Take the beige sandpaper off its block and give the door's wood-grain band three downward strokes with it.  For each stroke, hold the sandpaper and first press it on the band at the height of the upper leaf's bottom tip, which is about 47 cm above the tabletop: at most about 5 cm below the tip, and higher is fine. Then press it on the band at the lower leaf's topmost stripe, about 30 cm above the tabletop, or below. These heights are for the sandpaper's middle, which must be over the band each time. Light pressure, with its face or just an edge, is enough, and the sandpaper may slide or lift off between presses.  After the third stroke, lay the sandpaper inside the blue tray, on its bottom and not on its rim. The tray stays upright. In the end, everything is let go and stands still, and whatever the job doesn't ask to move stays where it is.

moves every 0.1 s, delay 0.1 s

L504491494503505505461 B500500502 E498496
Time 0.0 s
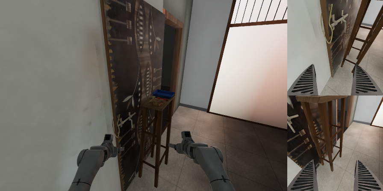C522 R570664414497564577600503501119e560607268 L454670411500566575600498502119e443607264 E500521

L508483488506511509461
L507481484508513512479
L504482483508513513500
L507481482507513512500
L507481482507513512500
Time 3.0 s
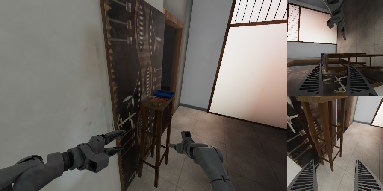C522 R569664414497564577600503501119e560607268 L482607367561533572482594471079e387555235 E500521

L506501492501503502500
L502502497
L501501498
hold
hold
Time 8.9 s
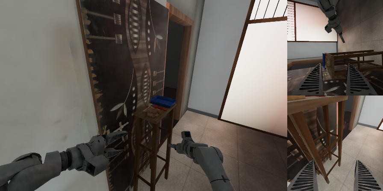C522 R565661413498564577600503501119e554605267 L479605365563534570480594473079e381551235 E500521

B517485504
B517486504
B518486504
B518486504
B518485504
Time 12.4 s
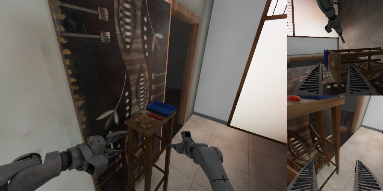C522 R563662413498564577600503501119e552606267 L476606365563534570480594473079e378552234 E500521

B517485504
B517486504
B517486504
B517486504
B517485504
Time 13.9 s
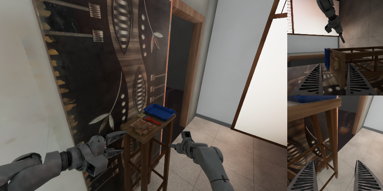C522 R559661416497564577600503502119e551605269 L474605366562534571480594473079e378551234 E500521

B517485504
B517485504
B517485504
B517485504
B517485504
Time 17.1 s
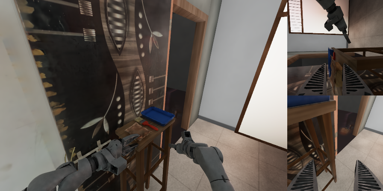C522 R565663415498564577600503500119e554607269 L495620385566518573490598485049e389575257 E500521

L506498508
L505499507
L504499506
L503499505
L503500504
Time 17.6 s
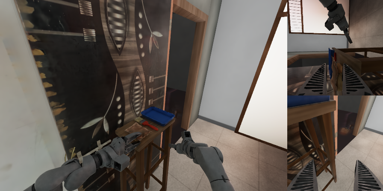C522 R565663415498564577600503500119e554607269 L497619387566518573490598485049e390577260 E500521

L504500504
L503500504
L501500503
hold
hold
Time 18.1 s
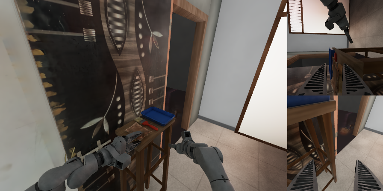C522 R565663415498564577600503500119e554607269 L498619389567518572490598485049e391578261 E500521

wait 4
L500500500500500500460
L500500500500500500460
L500500500500500500469
L500500500500500500491
L500500500500500500491
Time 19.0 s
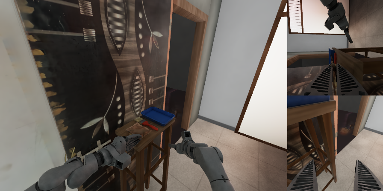C522 R565663415498564577600503500119e554607269 L498619389567518572490598485009e391578261 E500521

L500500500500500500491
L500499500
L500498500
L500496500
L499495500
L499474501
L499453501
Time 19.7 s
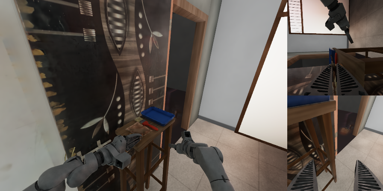C522 R565663415498564577600503500119e554607269 L498615389567518572489598485009e390577261 E500521

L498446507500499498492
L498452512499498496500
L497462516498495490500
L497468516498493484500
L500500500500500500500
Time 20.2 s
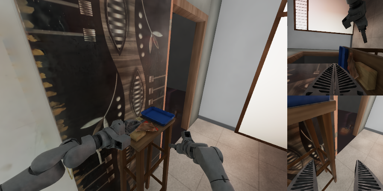C522 R565663415498564577600503500119e554607269 L497594394565512575503598482000e389574261 E500521

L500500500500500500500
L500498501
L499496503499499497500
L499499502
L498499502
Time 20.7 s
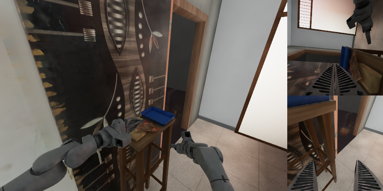C522 R565663415498564577600503500119e554607269 L498594394565512575502598482000e389576261 E500521

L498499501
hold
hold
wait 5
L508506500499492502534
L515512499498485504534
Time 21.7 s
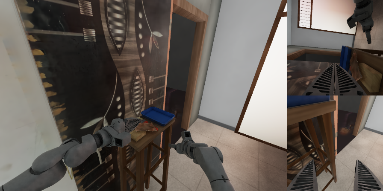C522 R565663415498564577600503500119e554607269 L498596394561514578501598482010e393579261 E500521

L519510497498483503524
L517506500499482503500
L517503502499482503500
L517502503499482503500
L517503503499482503500
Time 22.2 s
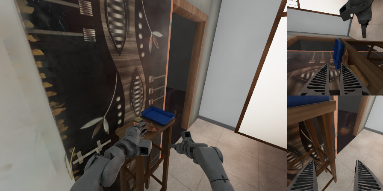C522 R565663415498564577600503500119e554607269 L507604392534522592497597477033e414597264 E500521

L518506502499482503500
L519507502499482503500
L520509501498482503500
L520509501498482504500
L521510500498483504500
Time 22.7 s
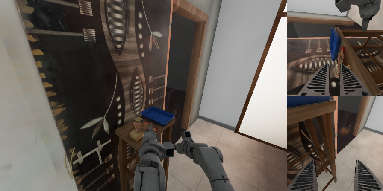C522 R565663415498564577600503500119e554607269 L513610391500526597496596474033e449607269 E500521

L519509500497483503500
L517507500497483503500
L514513510499489502500
L513521519500496500500
L505514518
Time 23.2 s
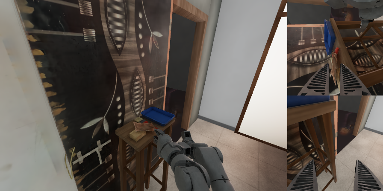C522 R565663415498564577600503500119e554607269 L520619394478530593498595469033e476602272 E500521

L499503522
L496500526
L496499526
L500498519
L501497516
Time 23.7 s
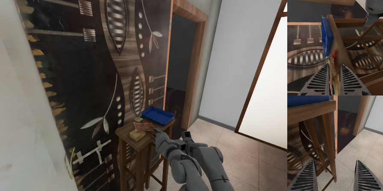C522 R565663415498564577600503500119e554607269 L517622404477529593499595470033e478598280 E500521

L501497515
L501497514
L501497512
L502496508e498496510
L503496506e498496509
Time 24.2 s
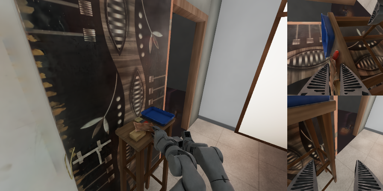C522 R565663415498564577600503500119e554607269 L517623409478529593498595470033e478597283 E500521

L499497507
L499498507
L499497507
L500497507
L501497506
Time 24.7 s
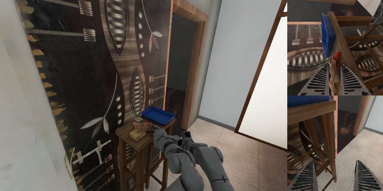C522 R565663415498564577600503500119e554607269 L516623411477529593498595470033e477596285 E500521

L503497504
L503497503
L503498503
L503497502
L503497502
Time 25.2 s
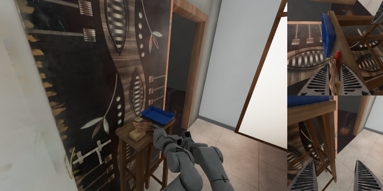C522 R565663415498564577600503500119e554607269 L516623412477529593498595470033e477596286 E500521

L503497501
L502498501
hold
hold
hold
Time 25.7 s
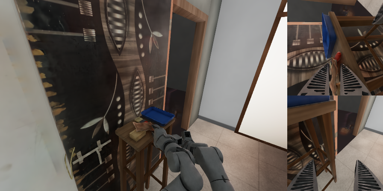C522 R565663415498564577600503500119e554607269 L517622412478529593498595470033e477595286 E500521

L501500500499500496508
L502501501499499491508
L504503501498498491505
L506503500499499494500
L504502500499499496500
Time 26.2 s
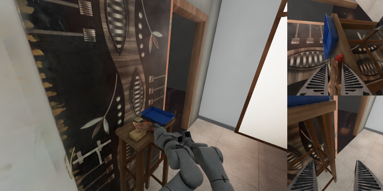C522 R565663415498564577600503500119e554607269 L519622413480532593507595469040e478595286 E500521

L499502501
L497502503
L496502504
L497501503
L498502503e496498507
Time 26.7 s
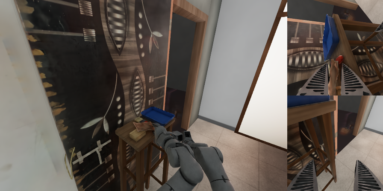C522 R565663415498564577600503500119e554607269 L518622414480532592509595469040e479594287 E500521

L497502504e496498508
L494500504
L496502501
L497503500
L497502500
